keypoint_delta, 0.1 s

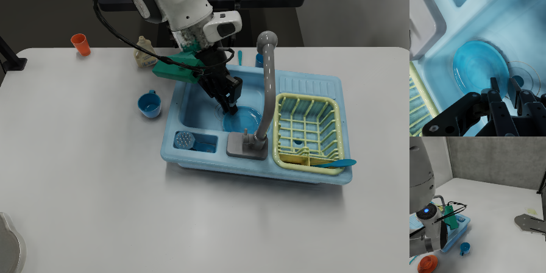R 58 523 345, 39 85 -37, -61 53 58, 20. Camera 590, 0 89 46, 100 0 0

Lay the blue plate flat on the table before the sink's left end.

R501511495503497495498502501
